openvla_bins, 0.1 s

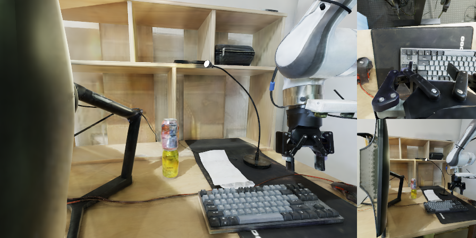R 336 135 400, 0 100 -4, -100 0 -8, 81. Camera 339, 0 -99 -16

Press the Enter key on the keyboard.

128 128 128 128 128 128 254
